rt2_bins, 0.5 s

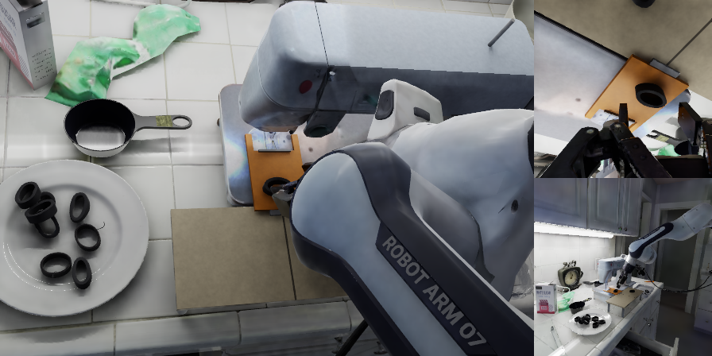R 726 -22 125, 38 24 -90, -54 84 -1, 51. Camera 457 198 709, 41 -27 -87, -12 -96 25

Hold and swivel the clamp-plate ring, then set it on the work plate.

0 137 131 122 131 125 126 109
